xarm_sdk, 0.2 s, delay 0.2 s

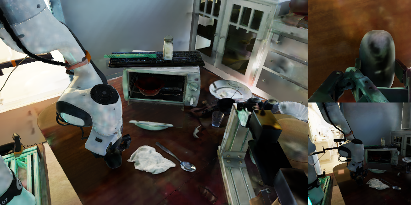R 338 62 36, 1 24 -97, 100 -3 0, 56. Camera 256 -481 678, 34 72 -60, 91 -42 0
arm.set_servo_cartesian([338.3, 61.6, 36.4, 179.9, -14.1, 88.3])
arm.set_gripper_position(547)

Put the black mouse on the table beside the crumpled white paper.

arm.set_servo_cartesian([338.9, 64.5, 20.8, 180.1, -14.2, 88.6])
arm.set_gripper_position(159)
